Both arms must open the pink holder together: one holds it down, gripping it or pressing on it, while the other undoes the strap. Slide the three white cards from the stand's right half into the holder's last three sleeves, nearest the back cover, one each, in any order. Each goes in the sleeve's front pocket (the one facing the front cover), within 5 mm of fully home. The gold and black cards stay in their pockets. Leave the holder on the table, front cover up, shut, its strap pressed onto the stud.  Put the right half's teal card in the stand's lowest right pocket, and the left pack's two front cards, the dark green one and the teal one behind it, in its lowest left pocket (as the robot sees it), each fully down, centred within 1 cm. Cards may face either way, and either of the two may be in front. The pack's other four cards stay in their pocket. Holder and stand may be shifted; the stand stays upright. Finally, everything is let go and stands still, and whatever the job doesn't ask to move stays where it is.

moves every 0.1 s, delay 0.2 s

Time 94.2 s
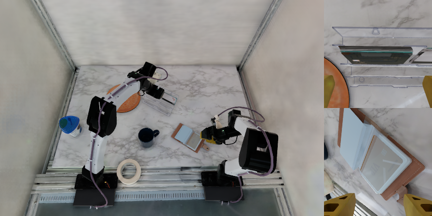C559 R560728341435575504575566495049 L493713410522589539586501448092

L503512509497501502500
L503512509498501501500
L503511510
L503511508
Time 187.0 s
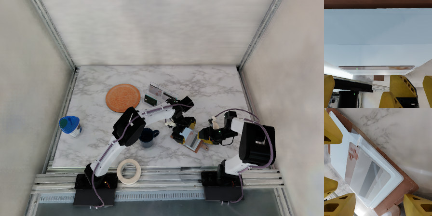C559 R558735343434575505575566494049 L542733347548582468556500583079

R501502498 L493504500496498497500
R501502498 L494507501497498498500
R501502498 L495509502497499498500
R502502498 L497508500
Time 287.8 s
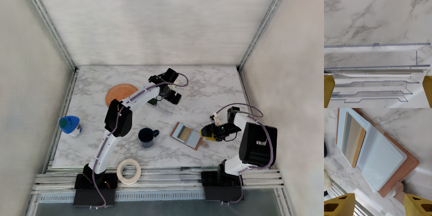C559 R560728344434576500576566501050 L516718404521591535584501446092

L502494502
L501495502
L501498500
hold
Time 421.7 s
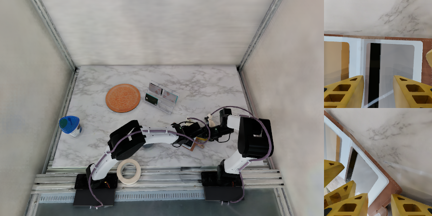C559 R554737347433574502574567499023 L540736349524589538588496452027

R501502500 L506500493495504493495
R501502500 L506500493496503494495
R502502500 L505500493496502494495
R502502500 L504500494497502495495
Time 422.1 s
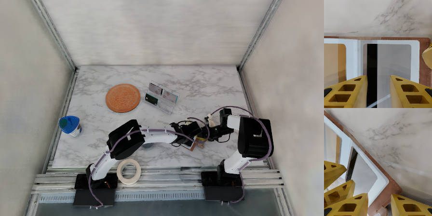C559 R554737347433574502574567499023 L541736349528589535586493450020

R501502500 L503500494497502495495
R501502500 L503500495497502496495
R501502500 L503500495497501496500
R502502500 L502500495497501496500
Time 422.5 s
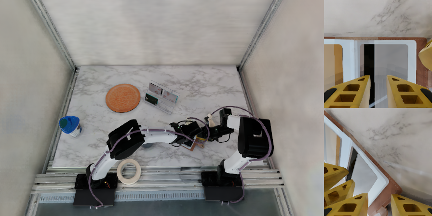C559 R554737347433574502574567499023 L542736349530589534586491449014

R502502500 L502500495498501496500
R502502500 L502500496498501496500
R502502500 L502500496498501496500
R501502500 L501500496498501497500
R501502500 L501500496498501497500
R502502500 L502500496498501497500
R502502500 L500494498498500498500
R502502500 L498487500499499499500
R502502500 L497486501495494499500
R501502500 L496484501492489499500
R502502500 L495485502488483497500
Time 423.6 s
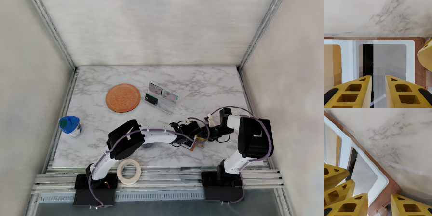C559 R554737347433574502574567499023 L542736348529590533585491449012

R501502500 L498484507487478495500
R501502500 L500484510487475493500
R502502500 L501484511487474492500
R502502500 L502483511488473492500
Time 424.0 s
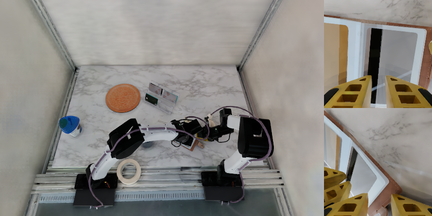C559 R554737347433574502574567499023 L538737346523595523592487463012

R501502500 L503483511488473492500
R501502500 L504482511488473491500
R502502500 L504481512488473491500
R502502500 L505481512489473491500
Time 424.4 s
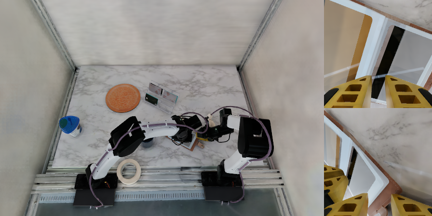C559 R554737347433574502574567499023 L535737346519597513598483487012

R502502500 L507479513489473491500
R501502500 L507480513489473491500
R502502500 L508481513489472492500
R502502500 L509482512489472492500
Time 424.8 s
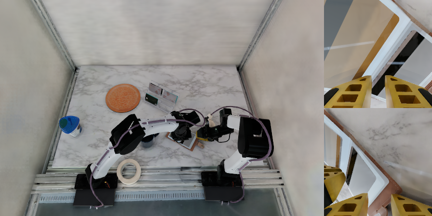C559 R554737347433574502574567498023 L534737346519598502597481512012

R501502500 L509484511489472493500
R501502500 L510484511488473493500
R502502500 L510485511488473493500
R502502500 L510486511488473493500
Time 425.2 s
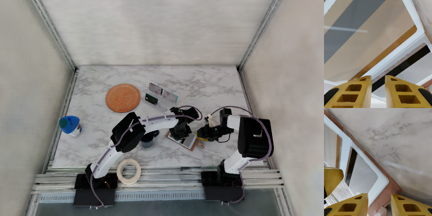C559 R554737347433574502574567498023 L533737346521598495593482533012

R502502500 L510486510488473493500
R502502500 L511486510488473493500
R501502500 L512486510488473493500
R501502500 L512486510488473493500
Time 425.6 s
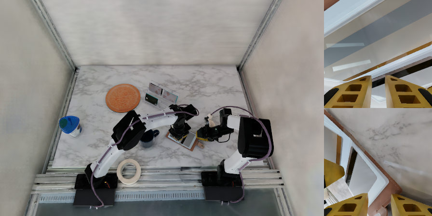C559 R554737347433574502574567498023 L533738346525596484580489558012

R502502500 L513485511488473493500
R502502500 L514486511488473493500
R502502500 L514486510488474493500
R501502500 L514486510492480493500
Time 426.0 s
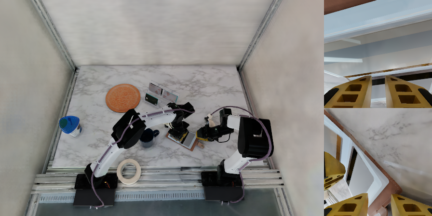C559 R554737347433574502574567498023 L533738346530593477564498576012

R502502500 L514486511497486493500
R502502500 L514487511500491493500
R502502500 L513487512502494493500
R501502500 L513487512503495493500
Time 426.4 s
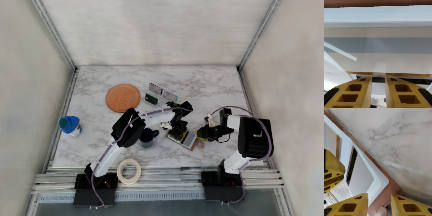C559 R554737347433574502574567498023 L533738345533591473553506584012

R502502500 L513487513504496492500
R502502500 L512488512504497493500
R501502500 L510489511504498494500
R501502500 L506490507503499496500
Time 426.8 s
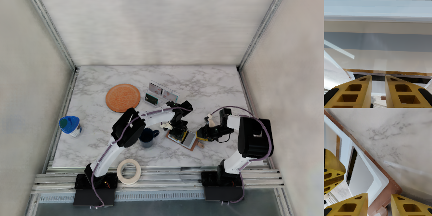C559 R554737347433574502574567498023 L535738346536590474551504586012

R502502500 L504490504503499497500
R502502500 L503491502502500498500
R501502500 L501492501
R501502500 L500492501
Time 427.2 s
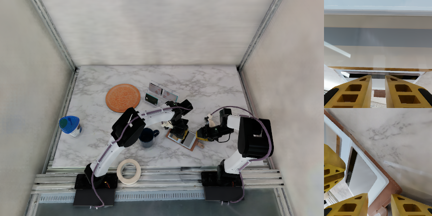C559 R554737347433574502574567498023 L536737348538589476550502587012

R502502500 L500492500
R502502500 L500492500
R501502500 L500493500
R502502500 L500496500
R502502500
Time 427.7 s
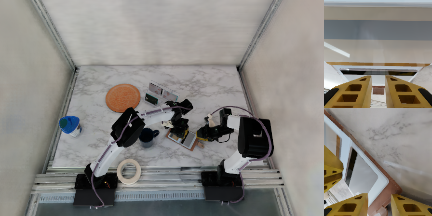C559 R554737347433574502574567498023 L537735348540589477550500587012

R502502500 L499502499
R501502500 L499502499
R501502500 L499502499
R502502500 L499502499
R502502500 L499502499
R502502500 L499502499
R502502500 L499502499
R502502500 L499502499500500501540
R502502500 L499502500500500501540
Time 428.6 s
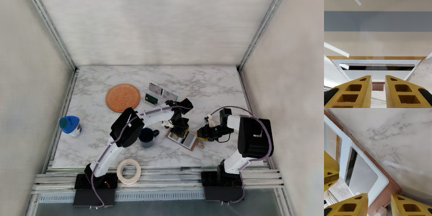C559 R554737347433574502574567498023 L537735348540589477550500587012

R502502500 L499502500500500500540
R502502500 L499502500500500500537
R502502500 L499501500500500500528
R501502500 L499501500500500500510
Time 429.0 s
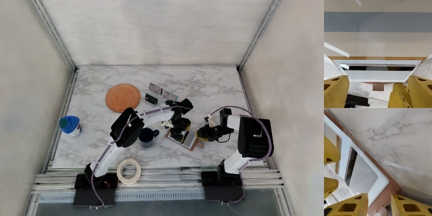C559 R554737347433574502574567498023 L537735348540589477550500587070

R502502500
R502502500
R502502500
R502502500
R502502500
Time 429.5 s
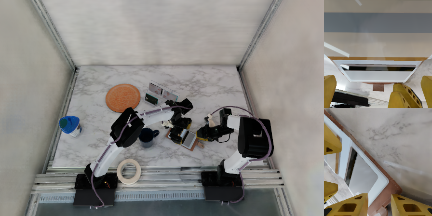C559 R554737347433574502574567498023 L537735348539589477550500587088

R502502500
R502502500
R502502500 L501500501
R501502500
R502502500 L501501500
R502502500 L502503500
R502502500 L503504500
R502502500 L504505501
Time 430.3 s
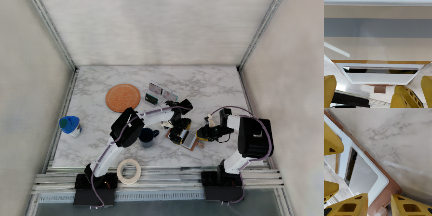C559 R554737347433574502574567498023 L536736347538589476550502587088

R501502500 L504506500
R501502500 L504507500
R502502500 L504506500
R502502500 L504504500
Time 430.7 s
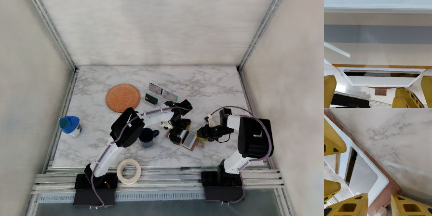C559 R554737347433574502574567498023 L536737347539589476550502587088

R501502500 L503504500
R502502500 L503505500
R502502500 L502505500
R502502500 L501504500
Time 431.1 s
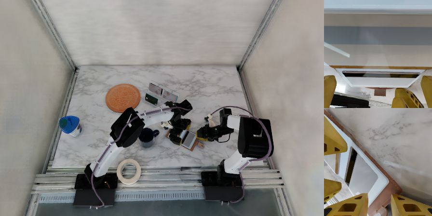C559 R554737347433574502574567498023 L536737348539589477550500587088

R502502500 L500505500
R502502500 L500505499
R501502500 L499505499
R501502500 L499505499
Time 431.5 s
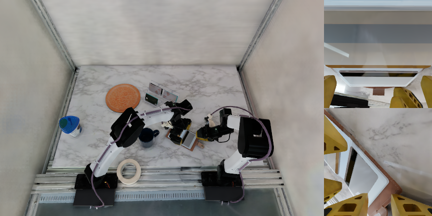C559 R554737347433574502574567498023 L537737348540589477550500587088

R502502500 L499505500
R502502500 L499504500
R502502500 L499504500
R501502500 L499504499
R501502500 L499504499
R502502500 L499503500
R502502500 L500501500
R502502500
R502502500
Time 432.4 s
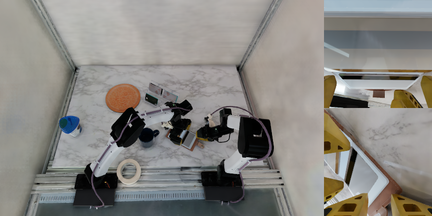C559 R554737347433574502574567498023 L537738348540589477550500587088

R501502500
R502502500
R502502500 L502500500
R502502500 L503500500
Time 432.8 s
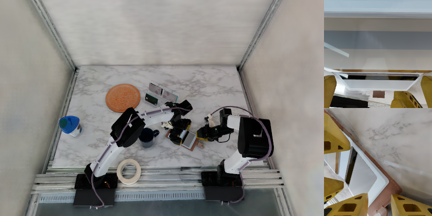C559 R554737347433574502574567498023 L537738348540589477549500587088

R502502500 L504500500
R501502500 L504499500
R502502500 L504499500
R502502500 L504499499
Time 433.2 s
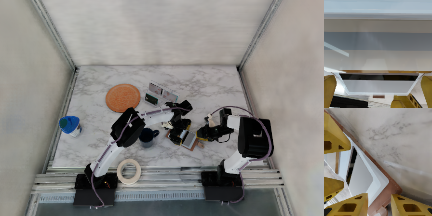C559 R554737347433574502574567498023 L537738348540589477549500587088

R501502501 L503499499
R502502500 L503499499
R502502500 L503499499
R502502500 L503499499
R502502501 L502499499
R502502500
R502502500
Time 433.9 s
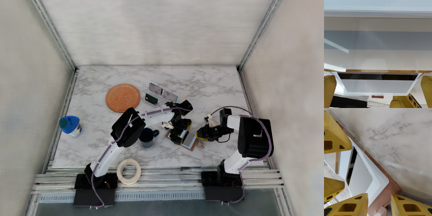C559 R554737347433574502574567498023 L537738348540589477549500587088

R501502500
R502502500 L500499500500500500491
R502502500 L500500500500500500491
R502502501 L500500500500500500494
R502502500
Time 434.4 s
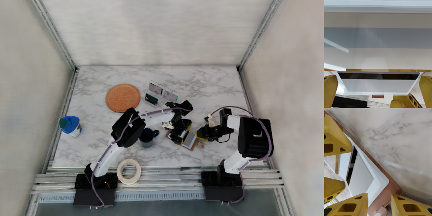C559 R554737347433574502574567498023 L537738347540589477549500587082

R502502501
R502502501
R502502500
R502502500
R502502500
R502502501
R502501500 L499496501499500498508
R501501500 L499491502498500496508
R501495500 L499490503498500496506
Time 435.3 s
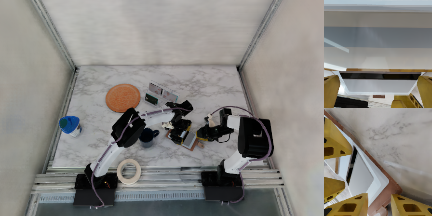C559 R554737347433574502574567498023 L537738347539589477549501587082

R501490500 L499489504499500495500
R499488504 L500489502499501495500
R497486510 L500489502499501495500
R495486519503500499500 L500489502499501495500
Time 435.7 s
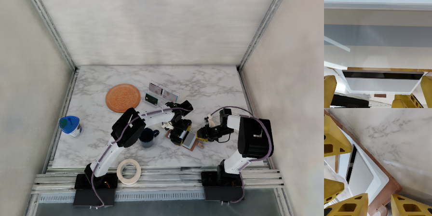C559 R555737345434575500575566497023 L537738347539589476550502587088

R495486527505501500500 L500490502499501495500
R496487531507502501500 L500489502499501495500
R498489529508502501500 L500490502499501496500
R498492526508502501500 L499491502499501496500
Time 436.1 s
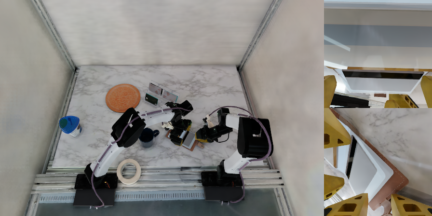C559 R553736345435576495576565496023 L537738347540588475550502587088

R499494526509502501500 L498492501
R499496526509502502500 L499494500
R499498526510502502500 L500495500
R499497526510502502500 L501497500501500498500
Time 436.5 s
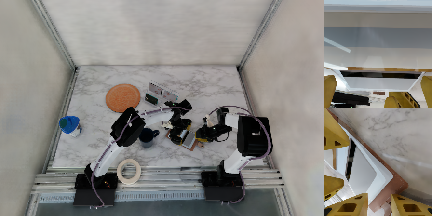C559 R553737345435576494576564495023 L537738347543587474550502586088

R499497526510502501500 L502500500
R499497526510502501500 L502501500
R499497526510502501500 L502503500
R499497526510501501500 L501503499
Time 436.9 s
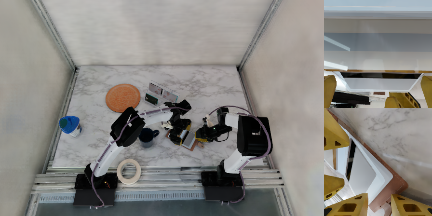C559 R553737345435576494576565494023 L537738347543586474550501586088

R499497526510501501500 L501502499
R499497526510501501500 L501502499
R499497526510502501500 L501502499
R499497526510502501500 L501502499
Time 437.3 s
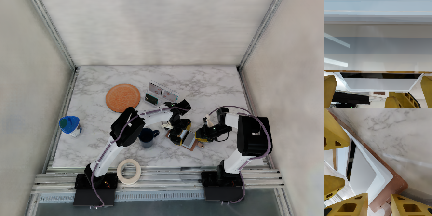C559 R553737345435576494576565494023 L537738347544586474550501586088

R499497526510501501500 L501502499
R499497526510501501500 L501502499
R499497526510501501500 L500502499
R499497526510501501500 L500502500
R499497526510501501500
R499497526510501501500
R499497526510501501500
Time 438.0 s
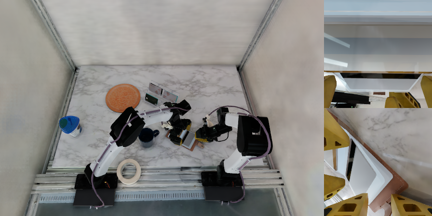C559 R553737345435576494576565494023 L537738347544586474550500586088

R499497526510501501500
R499497526510501501500
R499497526510501501500
R499497526510501501500
R499497526510501501500
R499497526510501501500
R499497526511501501500
R500493520511501501500
R501489513511501501500
R502484510511501501500
R503480506510501501500
R502476511510501501500
R502475515510501501500
R501479518509501502500
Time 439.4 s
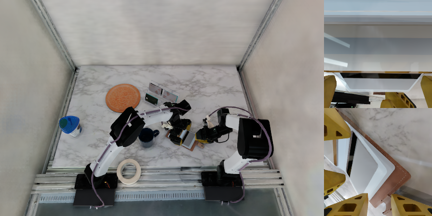C559 R553735343436576495576564494023 L537738347544586474550500586088

R501482521510501502500 L499502499
R500484528511501502500 L499502499
R499484533511501502500 L499502499
R498485535511501502500 L498502499
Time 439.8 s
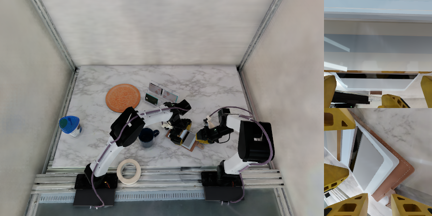C559 R553734341436576493576564493023 L538738348545586475550500586088

R498486533511501502500 L499502499
R498487531510501502500
R497487533510501502500
R497487535510501502500
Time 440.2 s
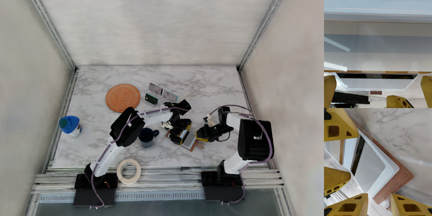C559 R554733344436576494577564494023 L538738348545586475550500586088

R496487535510502502500
R497487532510502502500
R497487530510502502500
R498486529511502502500
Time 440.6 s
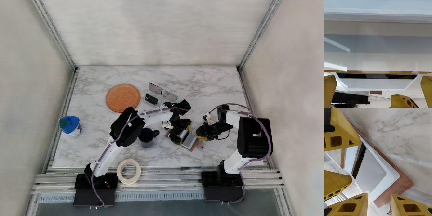C559 R553733346436576493577564494023 L538738348545586475550500586088

R498486529511502502500
R498486529511502502500
R498486529511502502500
R498488525510501502500
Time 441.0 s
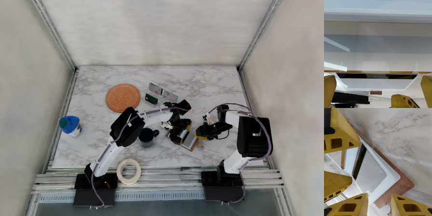C559 R553733346436576493577564494023 L538738348545586475550500586088

R498491517508501502500
R497494509505501502500
R497495505503500502500
R498495503503500502500
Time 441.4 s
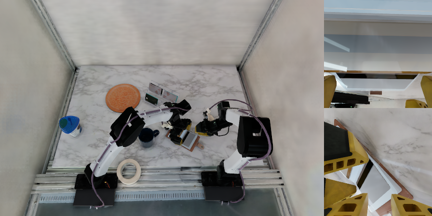C559 R553731352436577500576564497023 L538738348545586475550500587088

R499496501
R499497501
hold
hold
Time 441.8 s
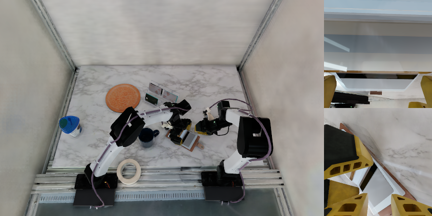C559 R552730353434575501575566499023 L538738348545586475550500587088

R501501498
R501501498
R501501498
R501501498
R501501498
R500501498
R500501498
R500501498
R500501498
R500501498
R500501498 L498494501
R500501498 L496489501
R500501498 L496489500
R500503498 L496487499500500501500
R500505498 L496486499
R499508498 L496487499
R499510499 L497487498
R499510500 L498488498
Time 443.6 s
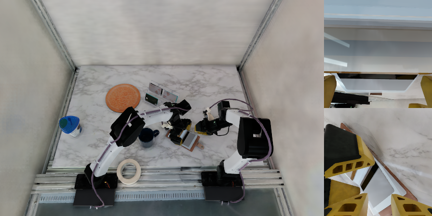C559 R552731353434575501575566499023 L538738348544586474550500587088

R499509501 L498488498
R499509502 L499489498
R499510502 L499489498
R499512501 L499489498
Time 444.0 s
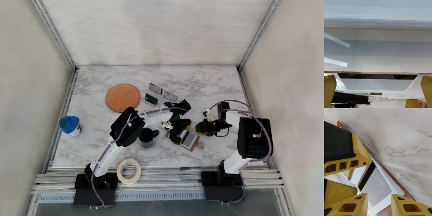C559 R552732352434575503575566500023 L537738348544586474550500587088

R499513500 L498489499
R499514500 L498489499
R499511500 L499490499
R499509501 L500490499
